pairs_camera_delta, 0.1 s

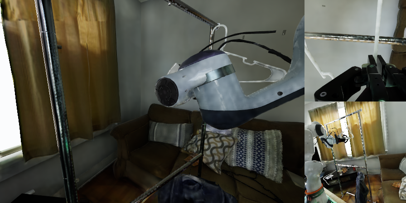R 226 -86 559, 57 -19 80, 6 98 19, 6. Camera 1054, 2 -98 -21

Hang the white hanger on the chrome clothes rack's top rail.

position x=-32 y=-43 z=+4 rotation rx=+5.6 ry=+0.5 rz=+2.6 grip=-6
